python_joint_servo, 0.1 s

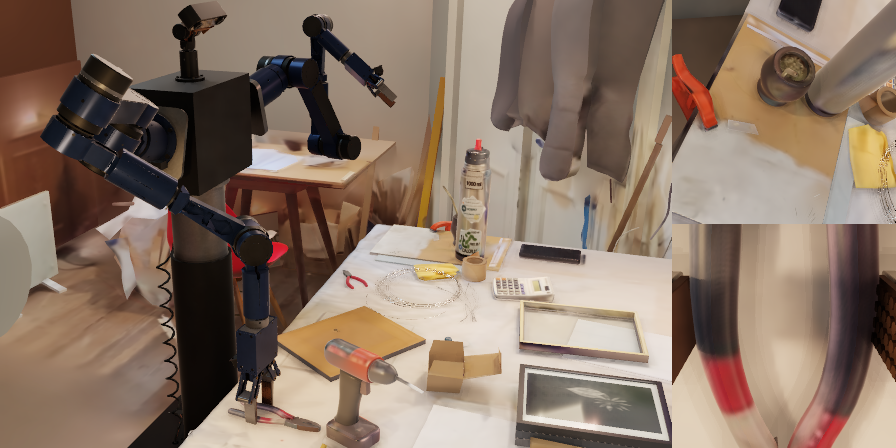R joints -28 7 -112 -90 -54 43, 364 -529 14, -1 0 -100, 7 100 0, 52. L joints -97 -75 -146 107 -131 154, 314 527 396, 77 -1 -63, 30 -87 38, 75. Camera 935 -1677 852, -32 88 -34, 94 34 0
right.servo_j([-0.491, 0.117, -1.958, -1.567, -0.943, 0.747])
right.gripper.move(0.052)
left.servo_j([-1.688, -1.314, -2.544, 1.872, -2.278, 2.693])
left.gripper.move(0.075)

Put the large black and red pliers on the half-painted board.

right.servo_j([-0.480, 0.107, -1.965, -1.559, -0.953, 0.744])
right.gripper.move(0.011)
